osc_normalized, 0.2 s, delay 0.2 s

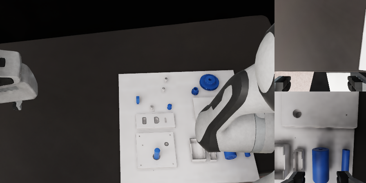R 277 -320 67, -5 0 -100, -8 -100 0, 44. L 330 244 308, -2 0 -100, -1 -100 0, 78. Camera -112 9 963, 55 -9 -83, -16 -99 0

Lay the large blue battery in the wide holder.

[0.001, 0.001, -0.001, 0.000, 0.000, 0.000, -0.13, 0.000, 0.000, 0.000, 0.000, 0.000, 0.000, -1.00]
